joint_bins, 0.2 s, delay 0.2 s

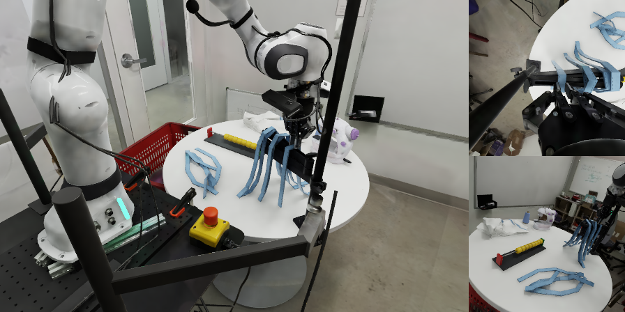R joints -17 20 -17 -122 9 142 -12, 475 -325 258, 1 0 -100, 48 88 1, 19. Camera -259 -560 687, 71 45 -54, 53 -85 0

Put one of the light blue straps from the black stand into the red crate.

128 126 127 128 127 126 129 0
